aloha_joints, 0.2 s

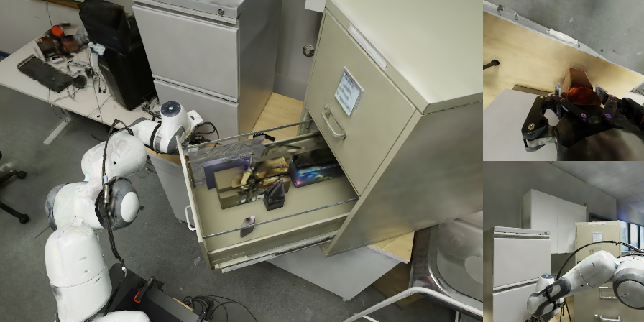R joints 37 38 -19 -93 19 144 -14, 716 276 71, 28 12 -95, -39 92 0, 80. Camera 110 -346 1106, 51 30 -81, 50 -87 -1
[0.639, 0.657, -0.325, -1.618, 0.335, 2.521, -0.244, 1.00]

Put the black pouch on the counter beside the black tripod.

[0.657, 0.606, -0.344, -1.642, 0.314, 2.494, -0.231, 1.00]
